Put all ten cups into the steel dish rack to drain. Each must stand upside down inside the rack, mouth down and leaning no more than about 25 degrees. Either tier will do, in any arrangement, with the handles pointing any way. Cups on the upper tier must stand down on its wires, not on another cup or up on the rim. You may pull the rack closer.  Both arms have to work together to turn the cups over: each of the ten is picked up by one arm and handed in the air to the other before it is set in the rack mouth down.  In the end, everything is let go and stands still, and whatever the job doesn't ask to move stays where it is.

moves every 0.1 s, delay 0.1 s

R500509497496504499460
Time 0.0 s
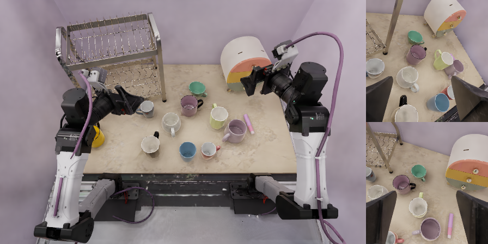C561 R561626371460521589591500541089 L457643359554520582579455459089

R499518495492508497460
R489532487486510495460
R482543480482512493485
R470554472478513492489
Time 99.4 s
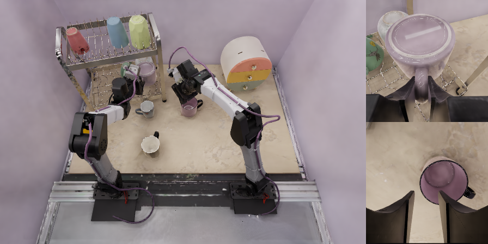C561 R501702397466586538574500567036 L449696423531518594595501469016

R499499501 L500505499
R499499501 L500504499
R496503504502500501500 L500506500501501501490
R492507507504500503500 L500508502504501501490
R491516506503500502500 L500517502504501502490
R491521504503500502500 L500526502503500502490
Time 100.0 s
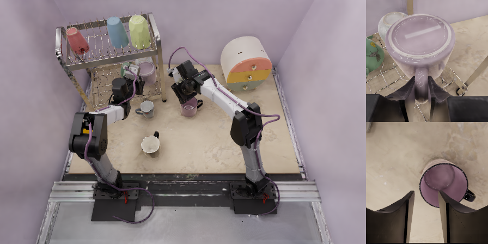C561 R500704397465585539574500567036 L449695423531516594595501469016

R491522504503500502500 L500536501
R492524503503500502500 L500543501
R494525504 L500543499497501503490
R494526504 L500539499497501502490
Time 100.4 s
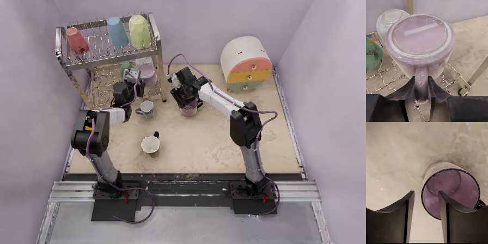C561 R499713397465585539574500567036 L449702423531515594595501469016

R496525503501500501500 L500531499497501502490
R497524501500500500500 L500525499497500502490
R499516500 L500521499498500502490
R501509497499500499500 L500519499498500502490
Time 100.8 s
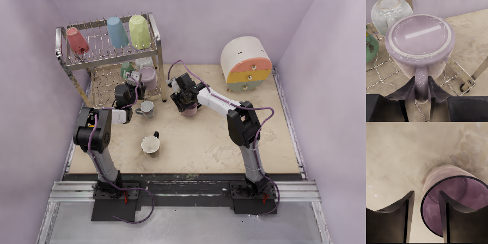C561 R499721397465585539574500567036 L449705423531516594595501469016

R500502498 L500519499498501502528
L500521498497501502528
R499499500500500500464 L501522498497501502526
R499499500500500500464 L500531495493501503500
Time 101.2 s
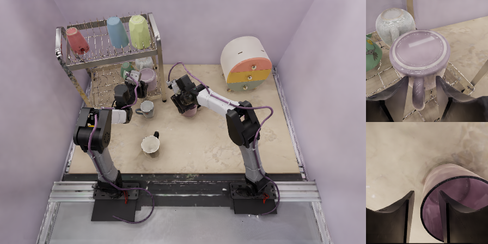C561 R499722396465586538574500567023 L449701424531509595595503469043

R499499500500500500477 L498533487490501503500
R500499500500500499494 L496530479490501502500
R500498500500499500494 L492520467491501501500
R500496500500499500494 L488507461494501500500
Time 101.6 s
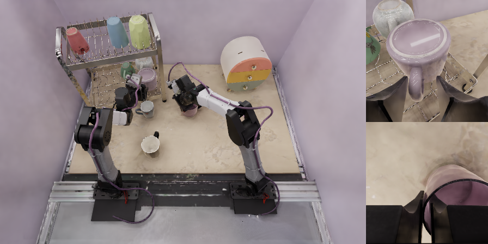C561 R499722396466586538575500567007 L449710420531516594595503468043

R502489497499500499494 L489487458498500495500
R503481495497500498494 L490476459500498490500
R504464494497500498494 L498468460500496478500
R502447495 L507463460500495467500
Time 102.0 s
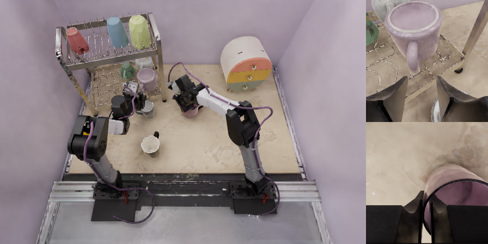C561 R500721395468588535575500567007 L448705407531514594595498469043

R499436498500502504494 L515459461499493457500
R497434499500504507494 L521456463499492452500
R497445497496511514494 L527458463498491450500
R497458497492516519494 L526463463497490449500
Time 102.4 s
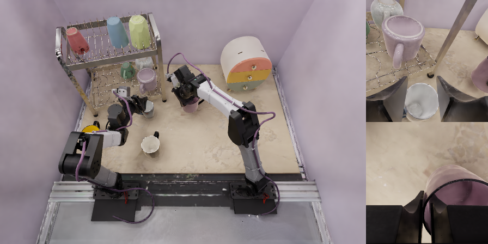C561 R498706396466587536577503564007 L455692395530499595589464472043

R501471492485522524494 L522468462495488449500
R506470493482528528494 L519472462494487449500
R507462494479531529494 L517473460494486449524
R504448496478532531494 L516475459494485448524
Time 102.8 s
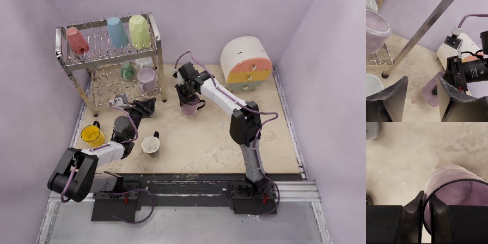C561 R501708393461588527588527540007 L467679382522487597564428475050

R496434499478532532494 L516474457493486447517
R494427497476531532494 L516473457493486447500
R492419498475530532494 L518476459492488450500
R491418498473529531494 L520478462491489452500
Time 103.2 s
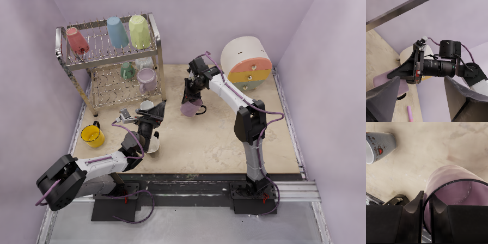C561 R501701395451584522587549507007 L479671367513482597529407479067

R491420499471529531494 L520483476491491461500
R490425500469528531494 L521487486492493470500
R490436502466528531494 L512494501494494482500
R490444504465527531494 L509499510495496491500
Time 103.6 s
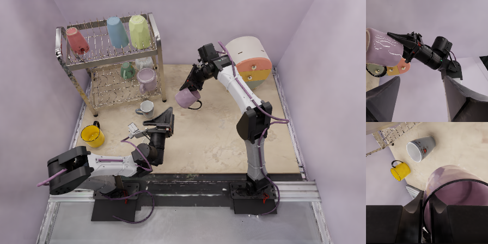C561 R498678398436573522565568466007 L489664357503485599490402485067

R492444505466527531494 L504503510496498497500
R492438506468527532494 L503506507497499501500
R493436506474524530494 L503510506497499505500
R495435503479521528494 L503510506497499506500
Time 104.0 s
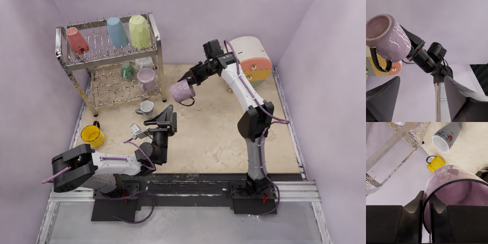C561 R496672402428566520536561429007 L490663358501485599483402485067

R499439496486515523494 L502510506497499506500
R502440490492510519494 L502510506497499506500
R504443488498505516494 L502510506497499506500
R503449489502501513494 L503509505497499506500
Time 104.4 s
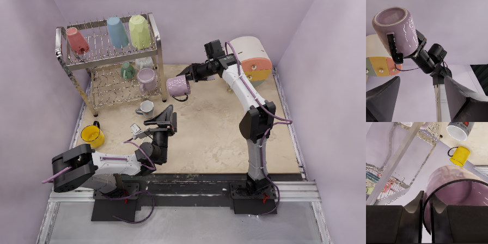C561 R496668403425562522517551416007 L489663359501485599484402486067

R503455490503499511494 L504508503497500505500
R503459491504498510494 L504506502498500504500
R503460490505498510494 L502504501499500503500
R503461491505498509494
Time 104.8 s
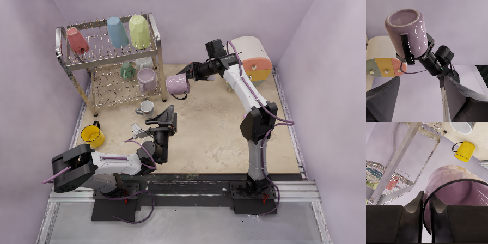C561 R496666403424561522514550414007 L490665359501488599488401488067

R502465491506497508494
R499477492504497505494
R498494497501498502494
R498506502
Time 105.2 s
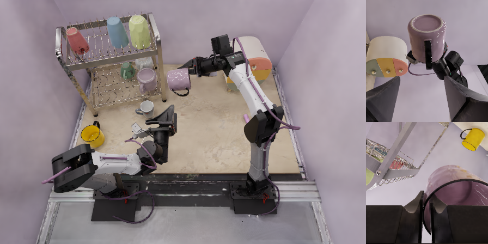C561 R497654400418553524512556418007 L490666359501488599489401488067

R498509504
R498509504
R498509504
R499509504
R499510504
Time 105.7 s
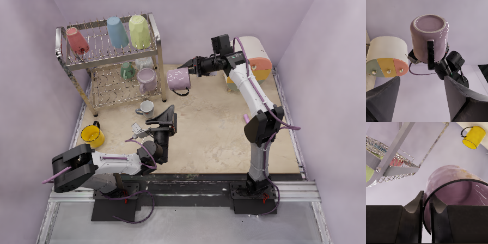C561 R497654400418552524512556418007 L490666359501488599489401488067

R499510504
R499508503
R500505501
hold
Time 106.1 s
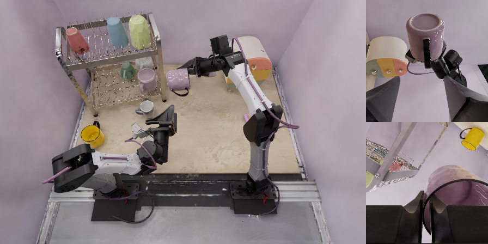C561 R496656401419553523513555417007 L490665359501488599489401488067

hold
hold
L506499506498502500500
L512497512497503500500
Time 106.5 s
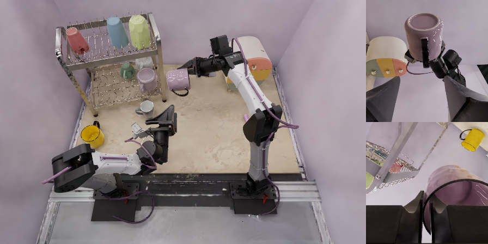C561 R496657401419554523512555417007 L490665360501488599489401488067

L517492526496504498500
R500499498 L519490536495506497500
R500499498 L516492543496505497500
R500499498 L513496544496505499500
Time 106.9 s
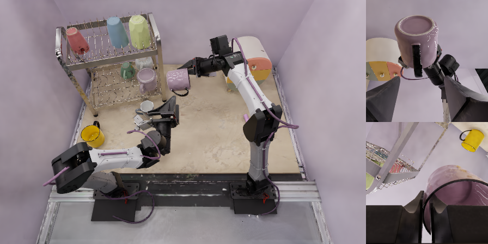C561 R496657401419554524512554417007 L492659370499489599485402489067

R501498499 L510504534497504500500
R501498499 L506508525497503501500
L505507512498503500500
R500498499 L504504505
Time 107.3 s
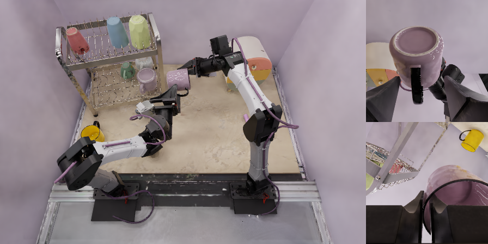C561 R497657401419554523512554417007 L493661380500492600487401492067

R500498499 L504499501
R500498499 L503498500
R500498499 L502498500
R500498499
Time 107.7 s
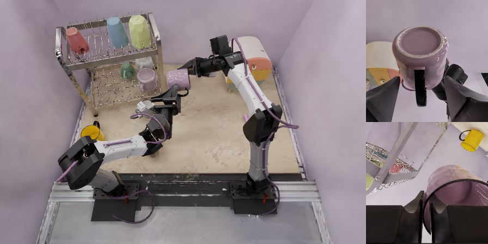C561 R497657401419554523512554417007 L494661381501492600487401492067

R500498499
R500498500
R500498499
R500498500
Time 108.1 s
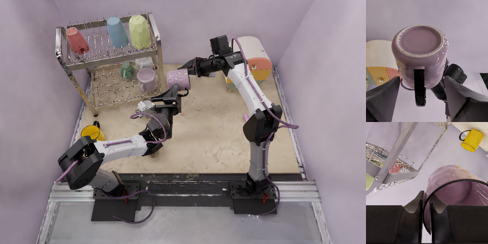C561 R497657401419554523512554417007 L494661381502492600485401493067

hold
hold
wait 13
L500499500500500500460
L500499500500500500460
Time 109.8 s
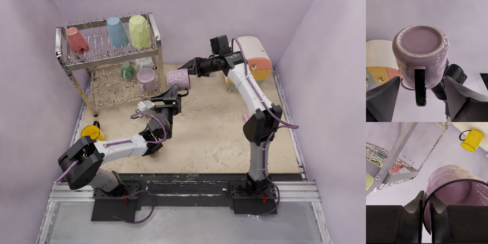C561 R497657401419554523512554417007 L494661381502492600485401493056

L500499500500500500460
L500501500500500500470
L500501500500500500475
L499499500500500499487
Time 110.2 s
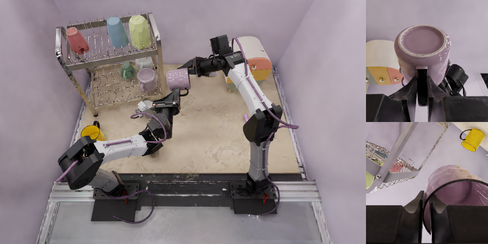C561 R496656401419554524512554417007 L494661381502493600485401493013

L499499499500500500487
L499499499500500500487
R500501499500500500530
R500502498500499500530
R508499495499498499526 L500500499
R515502494498498499500 L500496499
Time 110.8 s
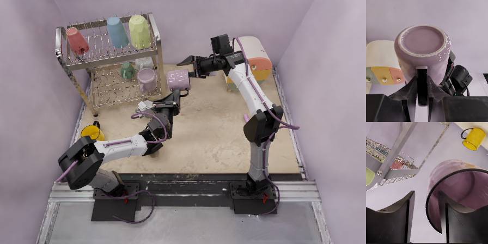C561 R497654401419553524512556418036 L494662381502494600486401494013

R531498492497498498500 L494501499500501503490
R546494493497498498500 L488505498500501507490
R549497495498498498500 L471513498498501518490
R544503497499497498500 L456520497497500528490
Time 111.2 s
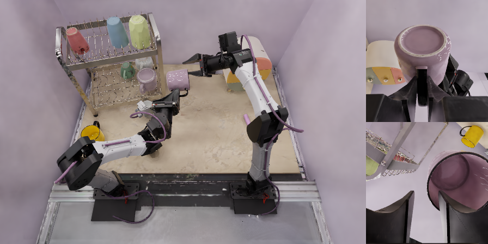C561 R507649400418551525512558420036 L492663381503495600492400495013

R525514491503491497500 L442521497496499537490
R510522487507486495500 L436518496496499542490
R498528479514479494500 L437515496497500544490
R492533473519474493500 L440517496497501546490
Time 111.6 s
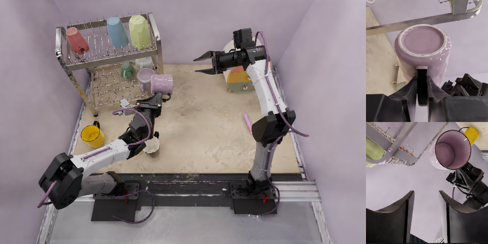C561 R513647398416549524519567429036 L469668381498501600527404501013

R487538467522469492500 L444518497497501548490
R482539464525466492500 L447519497497502548490
R478541461526465491500 L448513499499501548490
R477544460526464491500 L447507502502501547490
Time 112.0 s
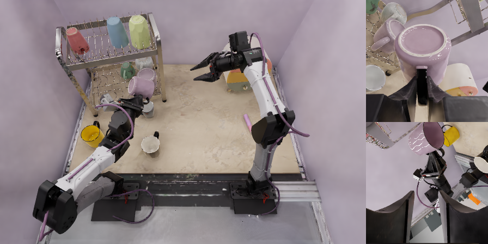C561 R509651388413548513540582459036 L448673380493505600565425508013

R478543461526465490500 L446501507505499547490
R478541462527465491500 L445496510508498548490
R478542463527465490500 L444496517510497547490
R478543465528466490500 L444493525513496546490
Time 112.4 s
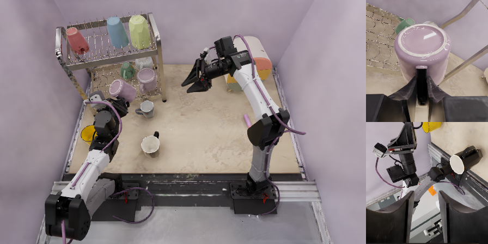C561 R500656375414550498550586501036 L427679382485505599590460516013

R478544468528466489500 L452493533514495538490
R478548471528467488500 L460491537516495531490
R478549473528468487500 L474488540518497522490
R477555475528468486500 L481485542520498515490
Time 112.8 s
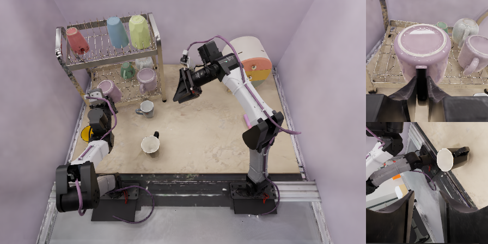C561 R492658362417555487544577547036 L412692392479506598597489521013

R477560476527469485500 L485485547519498510490
R477561477528469485500 L486482554518498507490
R477560478529469485500 L484480563515499506490
R476560479530469485500 L481484567511499505490
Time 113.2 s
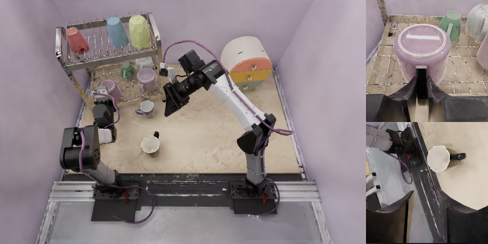C561 R483665351425563481526554580036 L409703406479507597597495522013

R474561481531470485500 L479483563508499505490
R473562482532470485500 L480484556506499504490
R472562483533471486500 L482484546503500504490
R471565483533471486500 L484485542501501503490
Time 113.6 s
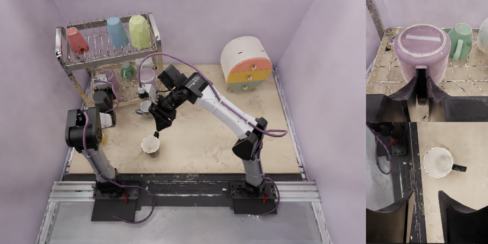C561 R473671340433572481498524597036 L402704424477507597597497523013

R474568485529474487500 L485486537500501503490
R476569487526477487500 L486486535500501503490
R485568494518485487500 L487486532500501503490
R492564498512491488500 L488486531500501503490
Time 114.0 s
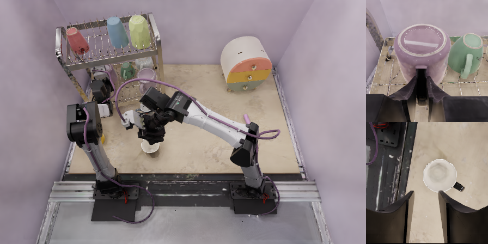C561 R466680331440578483475502597036 L399704433478511597597499522013

R500556503506496488500 L488485527502501503490
R506547505502499487500 L489483523504500503490
R506535506501500489500 L492483516505500502490
R506533506501501490500 L495483511506500502490
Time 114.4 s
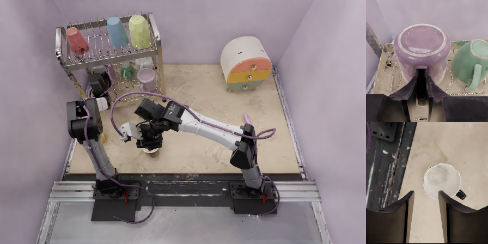C561 R465687329444581484469497595036 L396705440478516596598501522013

R506533505501501490500 L496481509507500502490
R506533505500501490500 L497478509508500502490
R506533505500501489500 L496477509509500502490
R506533505500501489500 L496476509509500503490
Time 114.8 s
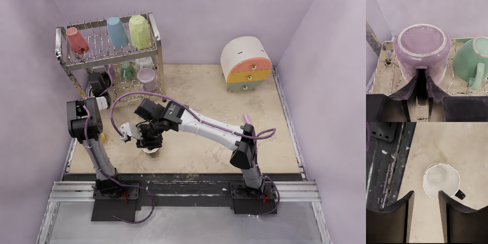C561 R465687329444581485469496595036 L396706440479518596598501521013

R506532504500501490500 L496477508509500502490
R507526502499501491500 L497480506508500502490
R506515500499500494500 L499484504507500502490
R503503500 L500489503505500501490
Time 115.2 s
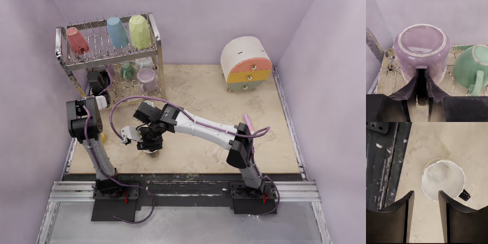C561 R466696330451586485469499595036 L395701442478513597598501522013

R501498499 L500494502503500501490
R500496500 L501498501
R499496500
R498496500 L501502499
